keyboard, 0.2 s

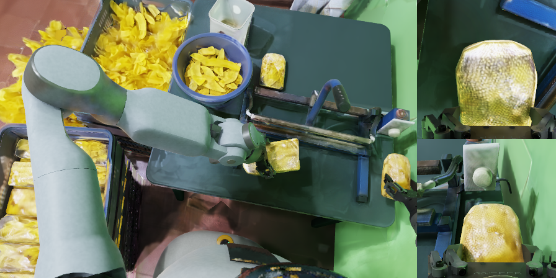R 589 943 203, 14 67 73, 97 4 -22, 73. L 192 895 251, 49 86 12, -15 -5 99, 85. Camera 1027, 0 94 33, 100 0 0

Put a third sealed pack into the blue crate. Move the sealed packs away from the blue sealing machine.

R> a18 r25 s7 i8 j2 x21 L> a31 r27 w12 i2 q6 x23
